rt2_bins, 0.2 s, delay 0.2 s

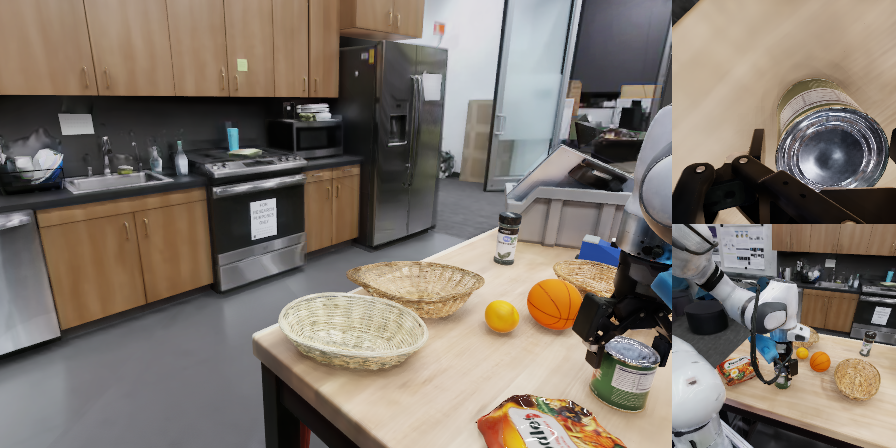R 296 -63 51, 1 0 -100, 39 92 0, 89. Camera 65 494 398, 85 -43 -31, -45 -89 1

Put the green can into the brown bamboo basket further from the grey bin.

0 127 128 128 128 128 128 0
